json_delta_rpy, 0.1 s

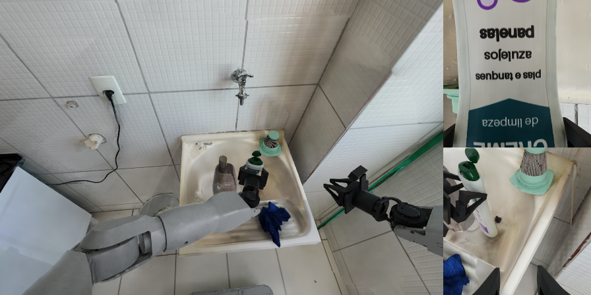R 430 -339 173, 77 39 -51, 46 -89 0, 28. L 598 -131 25, 88 -29 -37, 32 95 1, 72. Base. Head -5 55. Camera 166 55 784, 59 -6 -81, -9 -100 1

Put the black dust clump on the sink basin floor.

{"right": {"grip": 0.33}, "left": {"position": {"x": -0.5, "y": 0.1, "z": -2.2}, "rotation": {"roll": 0.1, "pitch": 0.1, "yaw": -0.1}, "grip": 0.35}}
